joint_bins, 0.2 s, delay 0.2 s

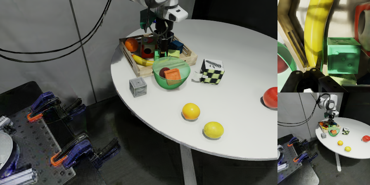R joints 20 56 -17 -80 20 134 40, 717 75 61, 0 0 -100, 68 73 -1, 79. Camera 158 -384 511, 47 52 -71, 74 -67 1

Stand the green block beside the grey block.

128 128 128 129 128 128 128 231
